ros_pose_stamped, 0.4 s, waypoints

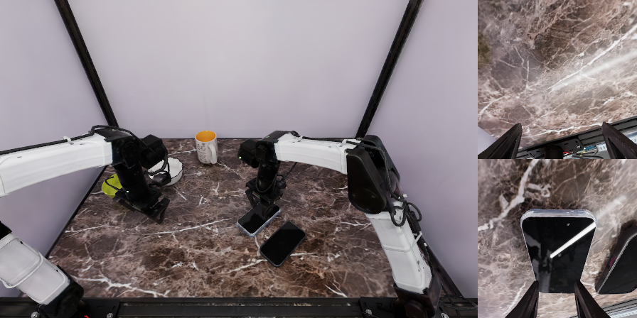R 289 -67 50, -11 11 -99, -72 -69 0, 44. L 223 264 114, -1 1 -100, -44 -90 -1, 94. Camera -175 -1 654, 76 0 -65, 0 -100 0
right_pose: {position: {x: 0.2891, y: -0.0665, z: 0.0502}, orientation: {x: -0.917, y: 0.393, z: 0.071, w: 0.028}}
right_gripper: {position: 0.0436}
left_pose: {position: {x: 0.2226, y: 0.2642, z: 0.1144}, orientation: {x: -0.975, y: 0.224, z: 0.007, w: 0.004}}
left_gripper: {position: 0.0937}

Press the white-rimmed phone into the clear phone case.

right_pose: {position: {x: 0.2855, y: -0.0680, z: 0.0275}, orientation: {x: -0.917, y: 0.393, z: 0.071, w: 0.027}}
right_gripper: {position: 0.0380}
left_pose: {position: {x: 0.2227, y: 0.2642, z: 0.1146}, orientation: {x: -0.975, y: 0.224, z: 0.006, w: 0.004}}
left_gripper: {position: 0.0938}
